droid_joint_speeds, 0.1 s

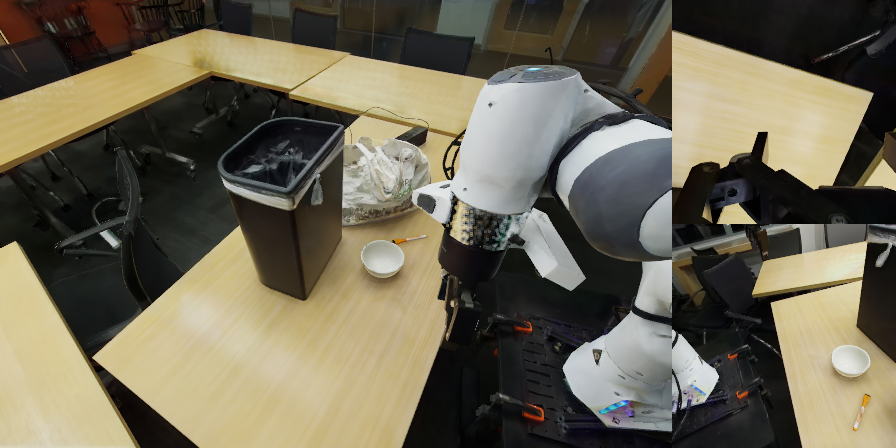R joints 8 -26 5 -137 15 113 3, 402 149 371, 0 20 -98, -7 98 20, 84. Camera 484 431 822, 21 -68 -70, -96 -28 -2

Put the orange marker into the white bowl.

[-0.08, -0.08, -0.17, -0.28, -0.07, 0.29, -0.35, 0.00]
